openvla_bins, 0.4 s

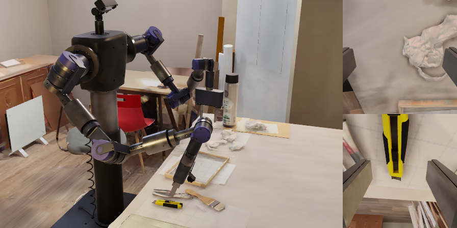R 10 300 1495, -35 85 40, -24 33 -91, 46. L 204 25 2097, -1 94 34, 87 17 -46, 75. Camera 876, 0 -94 -34

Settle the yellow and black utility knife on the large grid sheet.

98 107 115 119 142 89 129 128 128 128 128 128 128 213
